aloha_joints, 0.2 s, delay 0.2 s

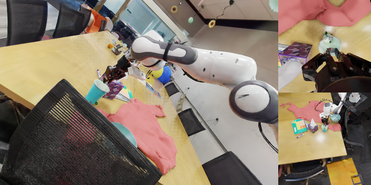R joints 12 57 -5 -62 7 128 -11, 801 126 153, 14 4 -99, -26 96 1, 25. Camera 178 600 453, 62 -73 -28, -43 -62 66
[0.204, 1.003, -0.090, -1.087, 0.124, 2.233, -0.199, 0.28]

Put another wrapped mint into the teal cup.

[0.196, 1.117, -0.081, -1.037, 0.126, 2.310, -0.201, 0.00]
